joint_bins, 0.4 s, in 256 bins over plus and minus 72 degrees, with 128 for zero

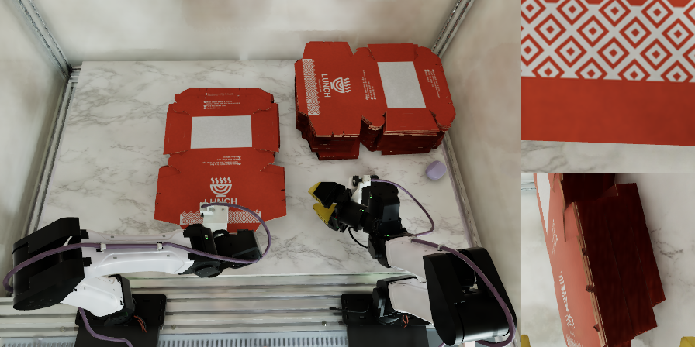R joints 10 72 8 35 -42 71, 251 -150 85, 53 76 -37, -22 -29 -93, 61. L joints -71 83 44 -41 -33 -72, 158 87 66, 54 2 -84, 3 -100 0, 93. Camera -136 0 967, 46 -1 -89, 0 -100 2

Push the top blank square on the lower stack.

135 121 144 101 163 142 210 138 131 130 132 129 138 255
